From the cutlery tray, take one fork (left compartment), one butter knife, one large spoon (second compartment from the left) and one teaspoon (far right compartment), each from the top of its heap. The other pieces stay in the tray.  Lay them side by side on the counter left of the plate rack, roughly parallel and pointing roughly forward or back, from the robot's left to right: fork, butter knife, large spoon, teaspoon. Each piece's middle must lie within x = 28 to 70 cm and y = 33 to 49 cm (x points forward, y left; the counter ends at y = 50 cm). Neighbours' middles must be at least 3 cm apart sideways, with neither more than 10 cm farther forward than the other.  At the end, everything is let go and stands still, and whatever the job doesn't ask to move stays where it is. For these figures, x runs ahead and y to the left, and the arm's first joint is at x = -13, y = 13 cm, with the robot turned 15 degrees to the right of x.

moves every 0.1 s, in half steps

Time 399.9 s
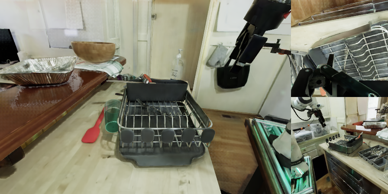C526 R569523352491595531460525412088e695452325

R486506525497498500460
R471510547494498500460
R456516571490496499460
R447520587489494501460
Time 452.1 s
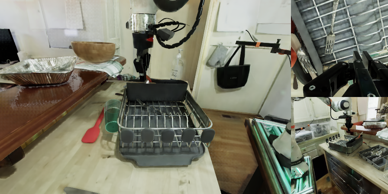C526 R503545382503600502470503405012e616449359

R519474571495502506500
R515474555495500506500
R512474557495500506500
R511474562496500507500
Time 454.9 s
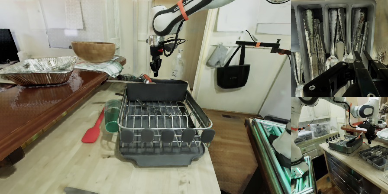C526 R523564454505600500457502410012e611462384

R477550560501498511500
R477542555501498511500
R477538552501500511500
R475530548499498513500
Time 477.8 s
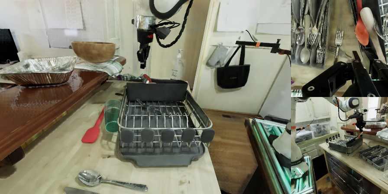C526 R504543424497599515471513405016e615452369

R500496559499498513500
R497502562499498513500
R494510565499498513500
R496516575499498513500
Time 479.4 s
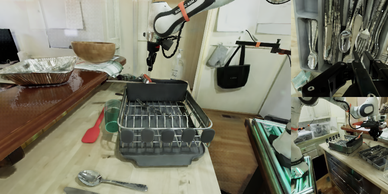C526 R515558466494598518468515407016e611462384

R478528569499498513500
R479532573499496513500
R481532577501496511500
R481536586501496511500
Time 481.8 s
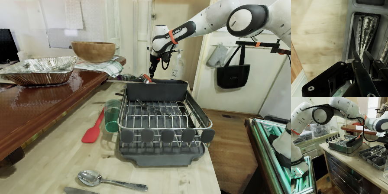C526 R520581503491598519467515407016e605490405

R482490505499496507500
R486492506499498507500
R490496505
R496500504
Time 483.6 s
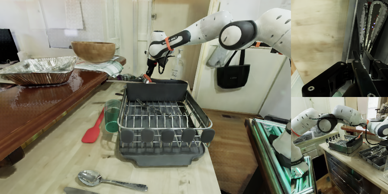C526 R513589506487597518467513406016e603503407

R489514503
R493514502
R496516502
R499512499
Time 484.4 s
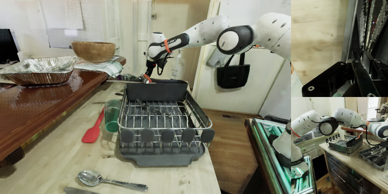C526 R512591507487597518467513406016e602507408

R503520497
R503520497
R503520497
R503520497
R503520497
R503520497
R503520497
R503520497
R503520497500500497484
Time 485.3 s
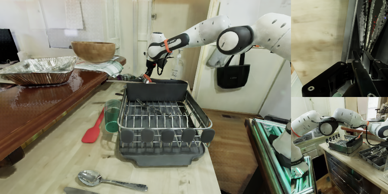C526 R512591507487597518467513406014e602507408

R503520497500500497484
R504520498500500497488
R504518498500500497494
R504518498500500497494
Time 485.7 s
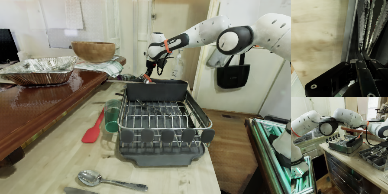C526 R512591507487597518467513406006e602508408

R504518498500500497494
R504502498
R504486498
R504470498
R504454498
R506432497
R505412494
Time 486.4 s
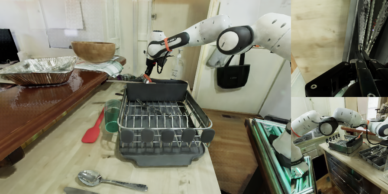C526 R511587508486597519467514406006e602507408

R507424493
R508444491
R508468488
R508484488
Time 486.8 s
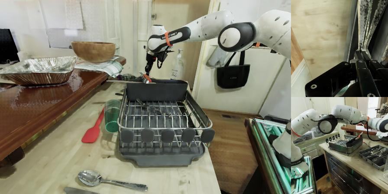C526 R511580508486597519467514407006e602504407

R508490488
R507488490
R507488493
R505490494
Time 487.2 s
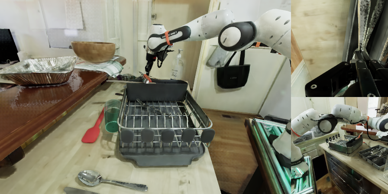C526 R512579507487597518467513406006e602503407

R507496495
R506500497
R503502500
R500502503
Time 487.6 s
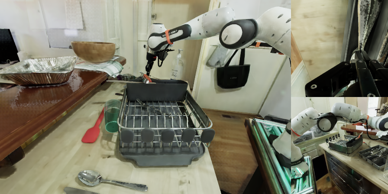C526 R512578506488598518468513406006e602502407

R500502506
R500502506
R500500506
R500500506
R499500507
R499500507
R497500506
R497500506
R497500503
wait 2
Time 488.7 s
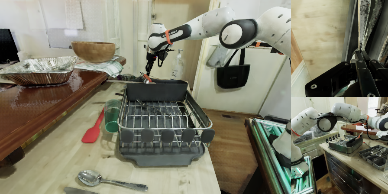C526 R512578506488598518468513406006e602501407

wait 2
R495488476
R489472452
R485448410
R483426373
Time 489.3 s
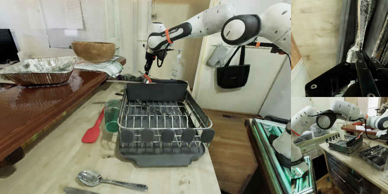C526 R510577504486597519468514406006e602498405

R485410348497502494494
R500430375497502494494
R509432375497502494494
R511436375496502496494
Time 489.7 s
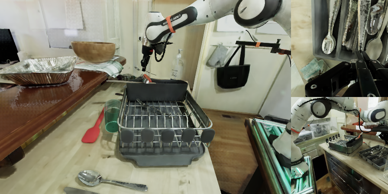C526 R504565486487597519469514406006e603481396

R507430365
R501422354
R497416346
R502426358
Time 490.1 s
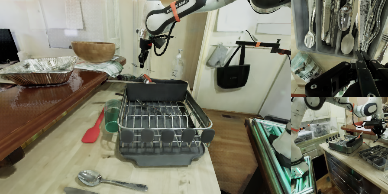C526 R500553466487597518470513406006e606468386

R509438375500502494494
R513450390498502493494
R519468420498502493494
R515474421497502494494
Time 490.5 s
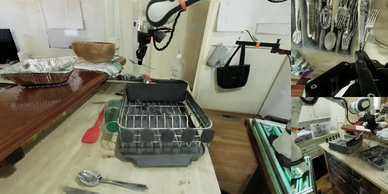C526 R498545451487597518471514405006e609460379

R510476417497502494494
R504474406497502494494
R506476419498502493494
R505478415498502493494
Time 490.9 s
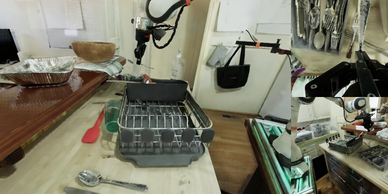C526 R496542439488598518472514405006e611457374

R505480412498502493494
R504482404498502493494
R506484419498502493494
R506488416498502493494
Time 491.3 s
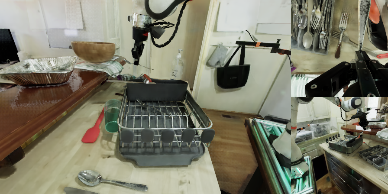C526 R494540427489598517473514405006e611455370

R505490415498500493494
R503494408498500493494
R506494422500500494494
R505494418500502494494
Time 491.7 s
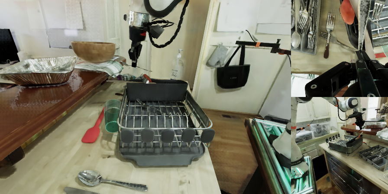C526 R492540415490598517475514404006e611454367

R505494415498502493494
R503494408500500492494
R505494423500500492494
R504494422501500493494
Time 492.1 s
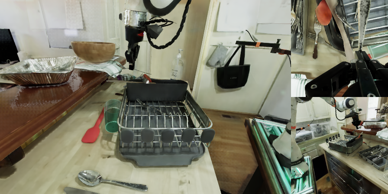C526 R490540404491598516477514404006e611453364

R503496419500502494494
R500496411500502494494
R504496425500502494494
R504496422498500493494
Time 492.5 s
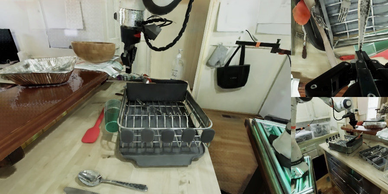C526 R488540391492598515479514403006e610453361

R502498421500500492494
R499498412500500492494
R498496428501502493494
R494498424
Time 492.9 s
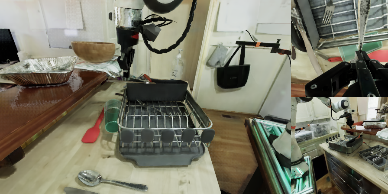C526 R487541378494599515481514403006e609453358

R489498423500502494494
R486500414500502494494
R487500428500502494494
R483504427500502494494
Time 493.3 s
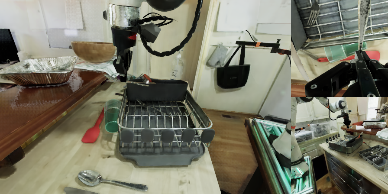C526 R486541366494599515482514403006e609454355

R481506423500502494494
R478508415498502493494
R480508430498502493494
R478508426500502494494
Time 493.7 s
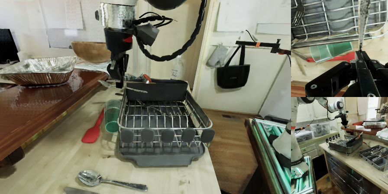C526 R484542355495599515484514402006e606455352

R475508423500502494494
R475508415501500493494
R480508427501502493494
R478516426500502494494
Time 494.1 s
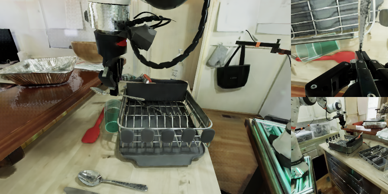C526 R482543344496599515485514402006e603457350

R477524425498502493494
R477530419498502493494
R479526434500502494494
R479540437500502494494
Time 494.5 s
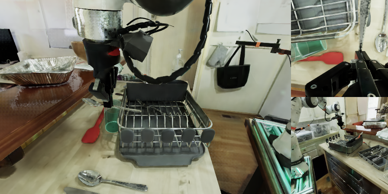C526 R480547332497599514487513402006e598461346

R480552441500502494494
R482564440501502493494
R482556451500502494494
R481566461
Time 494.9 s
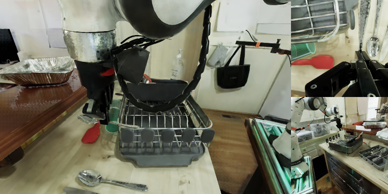C526 R479556324499599514488514402006e594466344

R482574470
R481586477
R482572481
R487578488
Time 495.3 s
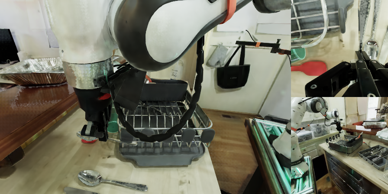C526 R478567321500599514488514402006e590471343

R488582495
R492590500
R494576503
R496574504
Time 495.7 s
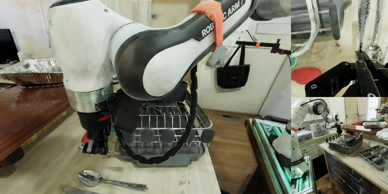C526 R477578321500599513488513402006e588475343

R497564506
R497558506
R499550504
R499544504
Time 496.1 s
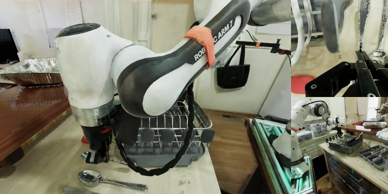C526 R477587322500599513488513402006e585478343

R497536503
R497530503
R497526503
R497520503
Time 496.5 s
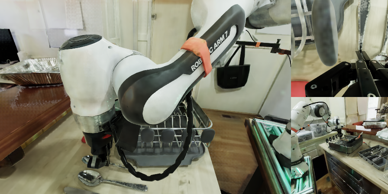C526 R477591322500599513488513402006e584480344

R499520501
R499522501
R499522501
R499518501
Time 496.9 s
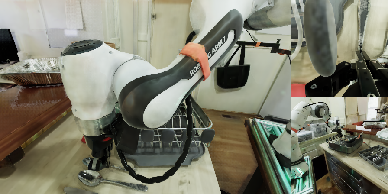C526 R477593322500599513488513402006e584481344

R499514501
R497508500
R497506500
R497504500
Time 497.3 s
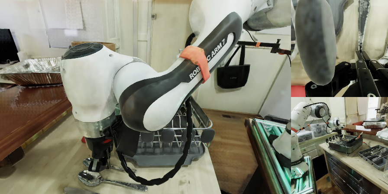C526 R477595322500599513487513402006e584481343

R497504500
hold
hold
hold
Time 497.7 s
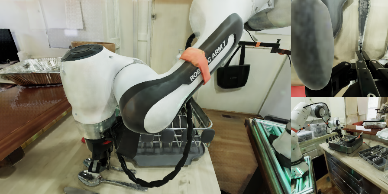C526 R477595322500599514487514402006e584481343

hold
hold
hold
hold
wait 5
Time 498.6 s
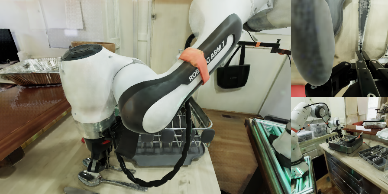C526 R477595322500599514486514402006e583482343

R501500499500500497514
R501500499500500497508
R501496499500498497507
R504492498
